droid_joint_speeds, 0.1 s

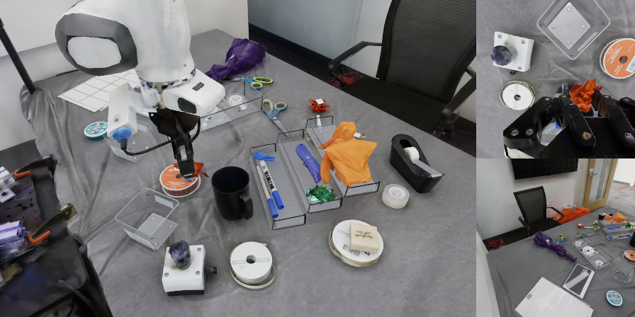R joints -27 12 -7 -132 3 144 -17, 433 -291 163, -1 2 -100, 35 94 1, 34. Camera 273 -745 601, 39 64 -66, 82 -57 -6

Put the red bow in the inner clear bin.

[-0.03, -0.13, -0.01, -0.25, -0.02, 0.14, -0.07, 1.00]
